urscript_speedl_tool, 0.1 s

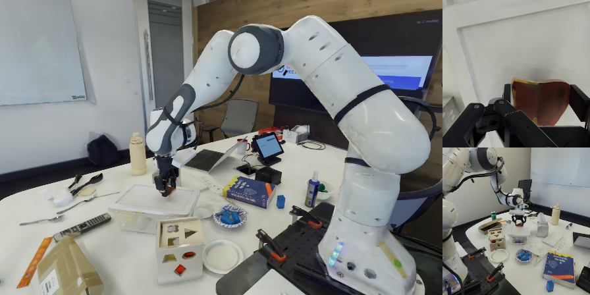R -200 497 812, 4 100 2, -34 3 -94, 65. Camera 659, 1 34 94, 100 -3 0

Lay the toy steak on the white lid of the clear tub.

speedl(in_tool([0.000, 0.000, 0.000, 0.00, 0.00, 0.00]), a=5)
rq_move(182)
